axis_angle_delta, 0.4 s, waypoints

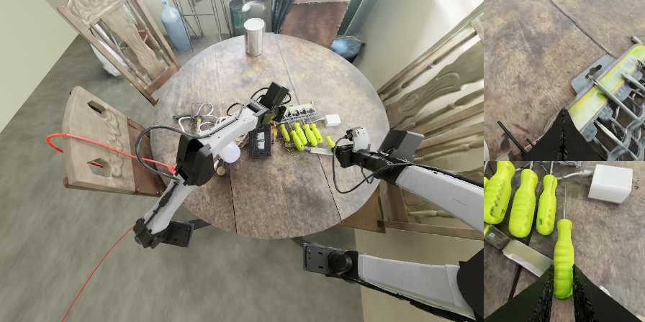R 401 -322 39, 59 33 -74, 43 -90 -7, 21. L 575 -72 44, 67 -27 -69, -37 -93 1, 0. Camera 122 -20 589, 32 12 -94, 14 -99 -8

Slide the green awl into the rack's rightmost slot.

right position: 3.0 0.2 0.7; rotation: -0.95 -0.26 -0.19 3.6; gripper: 1.1
left position: -0.5 0.0 -0.8; rotation: 0.61 0.79 -0.03 1.3
